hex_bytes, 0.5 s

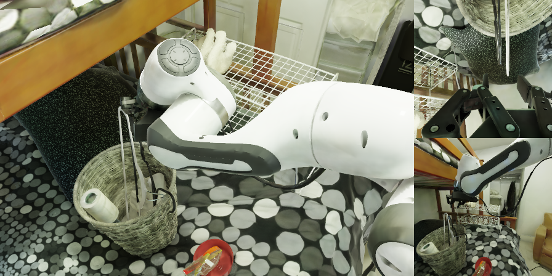R -154 562 670, -32 78 53, -94 -18 -30, 46. Camera 1000, 0 70 71, 100 0 0

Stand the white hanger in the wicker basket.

83976271C8008008007E5
